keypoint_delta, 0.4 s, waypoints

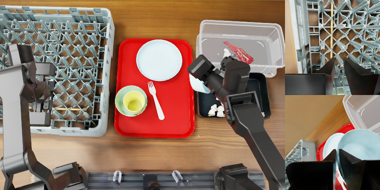R 190 710 331, -31 53 79, 69 70 -20, 3. L -296 731 228, -8 99 13, 2 -13 99, 14. Camera 900, 0 95 31, 100 0 0

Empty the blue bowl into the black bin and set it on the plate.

R419491559459529449459507473 L500500500500499505500500496
